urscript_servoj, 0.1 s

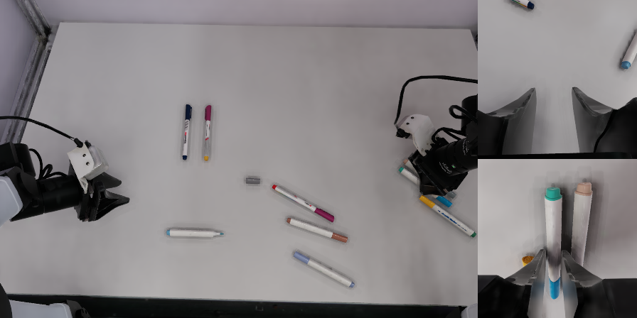R joints -10 104 61 -38 -16 -57, 324 -342 16, 20 25 -95, 75 -66 -2, 15. L joints 24 86 38 -31 62 76, 274 283 66, 45 -77 -45, -86 -51 2, 33. Camera -21 40 780, 46 1 -89, 3 -100 0
servoj([-0.1807, 1.8167, 1.0727, -0.6706, -0.2842, -0.9877]) # right
rq_move(214) # right
servoj([0.4144, 1.4995, 0.6647, -0.5406, 1.0798, 1.3270]) # left
rq_move(164) # left

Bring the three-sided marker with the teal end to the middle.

servoj([-0.1787, 1.8141, 1.0738, -0.6642, -0.2782, -0.9863]) # right
rq_move(255) # right
rq_move(165) # left
